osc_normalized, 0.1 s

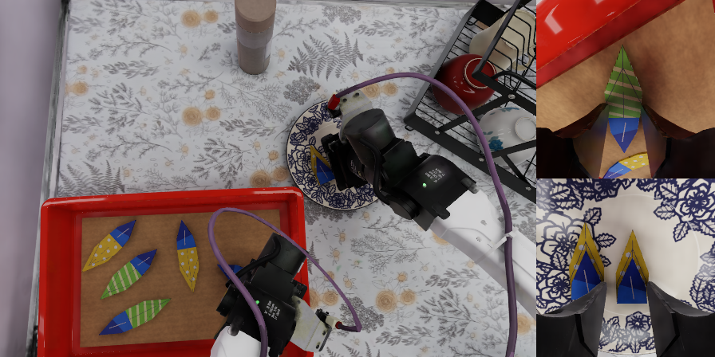R 423 36 31, 43 22 -88, 47 -88 0, 43. L 195 199 28, -9 -18 -98, -90 45 1, 34. Camera 294 213 723, 13 -5 -99, 2 -100 5

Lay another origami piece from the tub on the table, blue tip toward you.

[-0.008, -0.014, 0.015, -0.013, 0.005, -0.010, 0.06, -0.012, 0.007, 0.011, 0.009, 0.012, 0.003, 0.38]
